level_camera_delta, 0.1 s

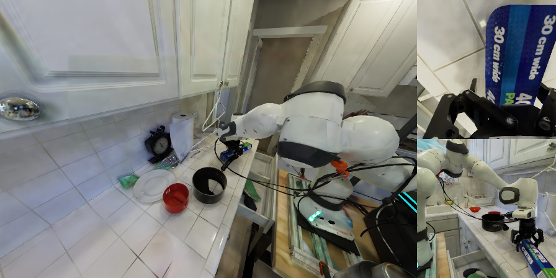R 236 559 724, 12 99 10, -60 -1 80, 88. Camera 584, 4 51 86, 100 -7 0

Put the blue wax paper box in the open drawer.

R495503499504500493499
